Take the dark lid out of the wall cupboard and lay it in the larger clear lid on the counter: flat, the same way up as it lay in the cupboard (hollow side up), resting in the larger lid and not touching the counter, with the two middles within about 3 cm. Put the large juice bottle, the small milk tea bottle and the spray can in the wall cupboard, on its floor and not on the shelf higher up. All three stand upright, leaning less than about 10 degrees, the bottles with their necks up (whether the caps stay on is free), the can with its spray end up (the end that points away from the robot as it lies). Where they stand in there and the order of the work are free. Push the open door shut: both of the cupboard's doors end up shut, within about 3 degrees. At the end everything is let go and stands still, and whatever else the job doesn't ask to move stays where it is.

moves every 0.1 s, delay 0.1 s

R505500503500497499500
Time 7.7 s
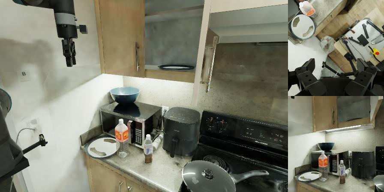C518 R416521414499600500529500404085

R510500506500495497500
R524499514499487494495
R534499520498482491495
R549498529497474487489
R557498534497470485493
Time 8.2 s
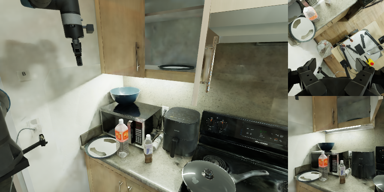C518 R426520420507600499545496411080

R563498538497466484487
R565498539497466484493
R565498539497466483487
R565497539497466483494
R564498539497465483488
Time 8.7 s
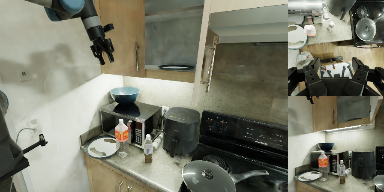C518 R454519437532595506579476444064

R565498539497466483494
R565499539497466483487
R565498540497466483493
R564498540497465483487
R564498540497466483493
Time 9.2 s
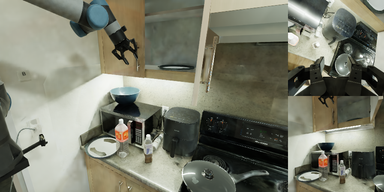C518 R483517455549584525587452492048

R564499539497466484487
R564499539497466484493
R563499539497466484488
R562499538497467483494
R554500533497471485490
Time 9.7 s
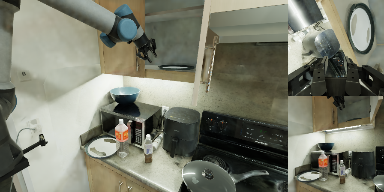C518 R512515474550572549563432536032

R546500528498475488495
R531501519498484492494
R522501513499489495500
R509503505499495498500
R504503502
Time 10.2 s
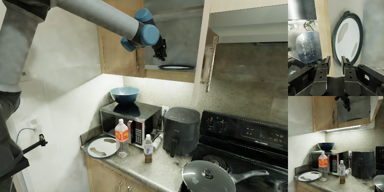C518 R528514484544566561538424553023

R500503500
R500503500
R500503499
R500503499
R500502500
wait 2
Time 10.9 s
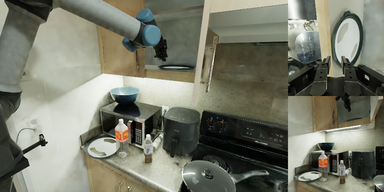C518 R528515484543566562537425554023

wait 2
R503504506499500501500
R507507512497500502500
R515513526493500505488
R520517535491500506488
R524520543490500507480
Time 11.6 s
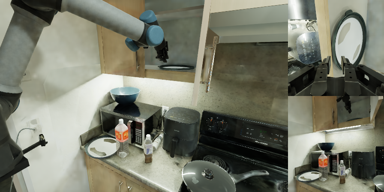C518 R532518490540571558540429558017

R524521542490500507492
R519521534492500506489
R514521524494500504500
R506518511497500502500
R502515504
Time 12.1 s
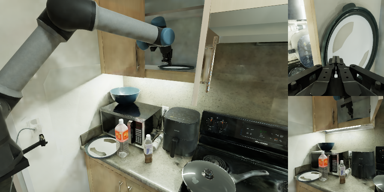C518 R540528505534581548546441566001

R496510496
R493507492
R491501488
R490498486
R490496486
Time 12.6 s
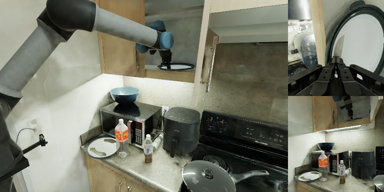C518 R539532503533582548547442567001

R490496486
R493492489
R495487491
R493480490504500497514
R490476485506500496505
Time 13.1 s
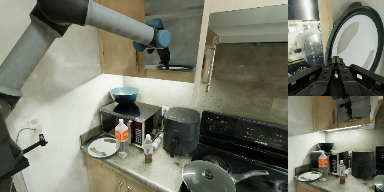C518 R535531498533582548547442567001

R482476475511500492517
R478476467513500490506
R479481470513501490517
R485483478510501493506
R493490490505500497505
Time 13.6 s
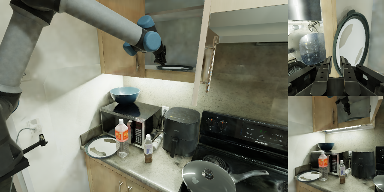C518 R528523487541569559540428557018

R496493494
R500495499
R500495499
R500496499
R500496499
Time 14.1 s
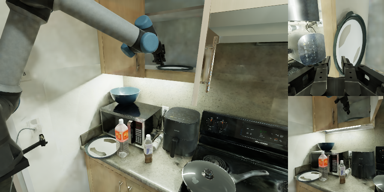C518 R526522485542566562538425554024

R500497499
R500498500
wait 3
R502504503
R504508506
R509518512
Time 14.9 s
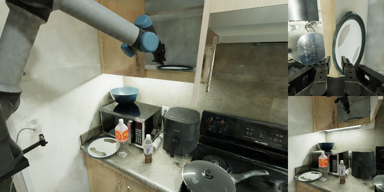C518 R526521485543566562538425554024

R512525517
R514527519
R513525518
R510519514
R508516512
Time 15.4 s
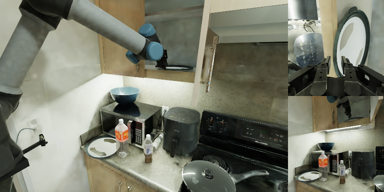C518 R531530491543566562537424554024

R505511508
R504509507
R501506504500500500476
R501505503500500500476
R500504501500500500477
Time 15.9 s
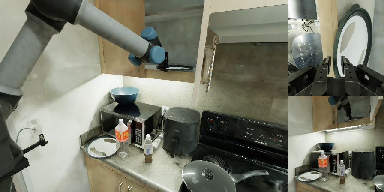C518 R533532494543565562537424554016

R500504501499500501491
R500504501499500501490
R500503501499500500490
R500502501
R500502501
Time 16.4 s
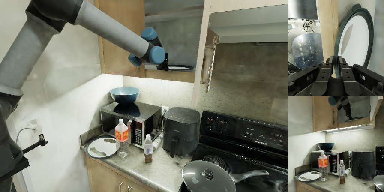C518 R533533494543566562538425554010

R500502500
hold
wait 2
R497500500
R495499499
R488495495
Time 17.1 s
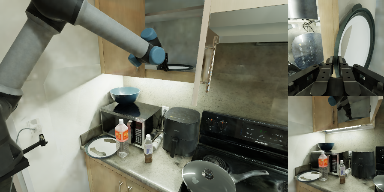C518 R533533494543566562537425554010

R482491491500500501491
R471487481
R465485473
R460485458500501500491
R460486450
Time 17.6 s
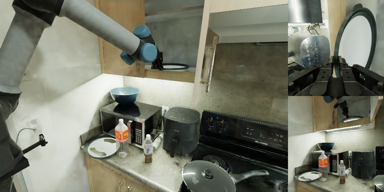C518 R522531487542567561539426555010

R461489440499500500491
R463491437
R464493434
R465494433499500500491
R463498440
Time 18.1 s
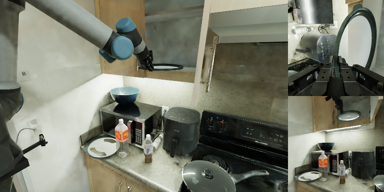C518 R507529463541568560539427556010

R462501446499499500491
R455511465500497499491
R452516477500495499491
R445526499500492499491
R443530509500491500491
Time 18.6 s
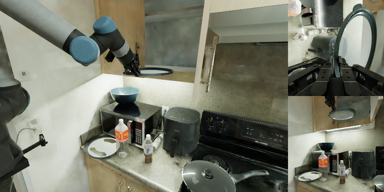C518 R488533443539569561538428558010

R439535519500490500491
R438536521500490499491
R438537522501490499491
R438538522501490499491
R438538521500490500491
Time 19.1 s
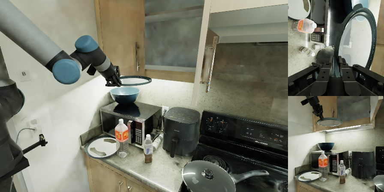C518 R459550450529569566528428563010

R437539522500490500491
R438539521500490500491
R438539521500490500491
R438539521500490500491
R438539522500490500491
